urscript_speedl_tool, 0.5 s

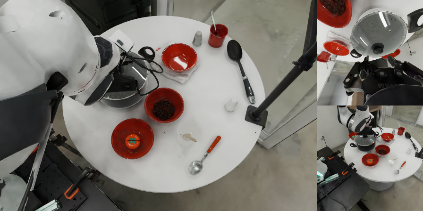R -165 670 522, -7 83 56, -99 -2 -10, 73. Camera 871, -1 89 45, 100 1 0

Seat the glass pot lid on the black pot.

speedl(in_tool([-0.025, 0.000, -0.053, 0.01, 0.01, -0.02]), a=5)
rq_move(48)
